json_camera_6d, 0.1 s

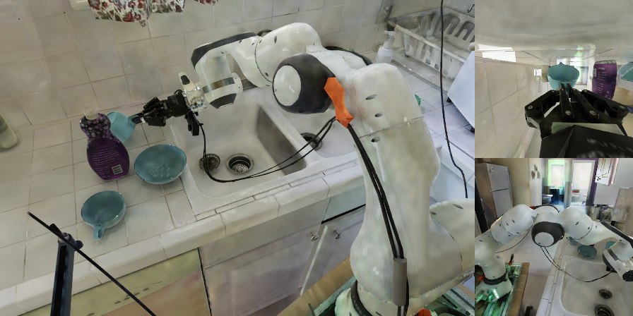R -318 -122 951, -93 35 -9, 32 67 -67, 9. Camera 659, 0 -70 -71
{"arm": {"position": [-0.318, -0.122, 0.951], "rotation": [0.170, 0.657, 0.735, 0.317, 0.670, -0.672], "gripper": 0.009}}

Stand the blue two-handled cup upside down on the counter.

{"arm": {"position": [-0.302, -0.099, 0.972], "rotation": [0.372, 0.566, 0.736, 0.307, 0.673, -0.673], "gripper": 0.000}}
